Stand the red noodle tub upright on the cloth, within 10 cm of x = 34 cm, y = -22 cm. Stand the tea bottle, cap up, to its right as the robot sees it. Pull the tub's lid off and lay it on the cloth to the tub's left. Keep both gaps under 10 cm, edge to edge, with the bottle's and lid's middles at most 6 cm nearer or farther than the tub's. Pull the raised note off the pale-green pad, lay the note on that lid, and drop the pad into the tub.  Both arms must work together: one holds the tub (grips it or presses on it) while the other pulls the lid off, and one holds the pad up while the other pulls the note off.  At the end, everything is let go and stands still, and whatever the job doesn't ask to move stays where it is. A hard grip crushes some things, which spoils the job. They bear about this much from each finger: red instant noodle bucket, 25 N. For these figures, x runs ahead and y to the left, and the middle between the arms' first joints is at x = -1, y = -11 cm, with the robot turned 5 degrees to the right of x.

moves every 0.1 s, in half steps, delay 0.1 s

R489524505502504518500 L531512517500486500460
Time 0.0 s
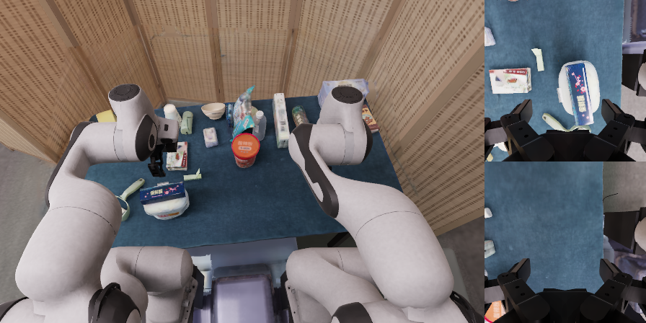C561 R558707360501600499500499400085e557621242 L433706364502600500503500400085e432620245

R479548510505506535500 L561524532500472500460
R466582517509510559500 L605542554500456500460
R458610518509510575500 L636558573498444502460
R452626520510512583500 L655568583494436501463
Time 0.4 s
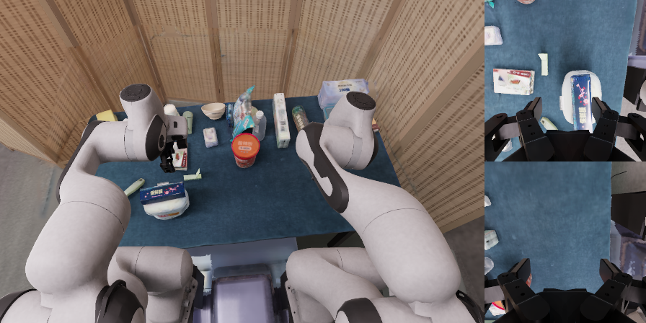C561 R555712362482598503496502400085e560620244 L441708367502600502517502402057e434619249

R450632519510512585500 L660572591494432499472
R450632521510514585500 L662572595494430497482
R451630526510514583500 L662572597494430495492
R457632528511514581500 L662572597492428495500
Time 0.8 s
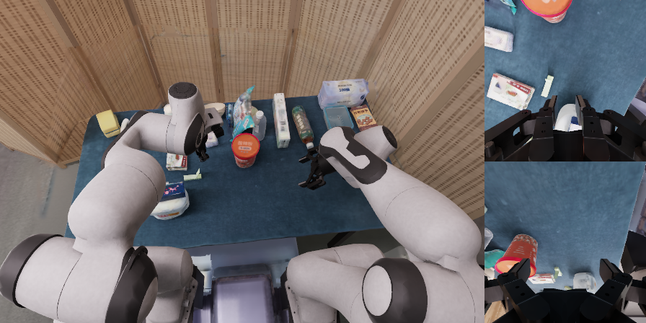C561 R546729364438578512487504401085e570617258 L464716378499600503549503413024e438615266

R465636533511514575500 L662572599492428495500
R473636536511512571500 L657574603494428497500
R482636543512510565500e345606899 L657574605494428499500
R497622538508506543500e369614831 L613558581494448497500
